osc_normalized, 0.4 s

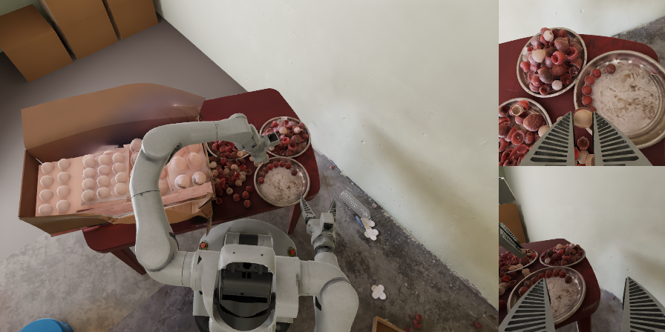R 360 -268 202, 94 -2 -35, -3 -100 0, 119. L 575 -48 160, 34 -23 -91, -87 -45 -21, 29. Camera -152 -1 1328, 50 1 -87, 7 -100 2

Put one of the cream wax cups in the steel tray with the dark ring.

[0.000, 0.000, 0.000, 0.000, 0.000, 0.000, -0.99, -0.073, -0.658, -0.435, 0.005, -0.002, -0.001, 0.58]
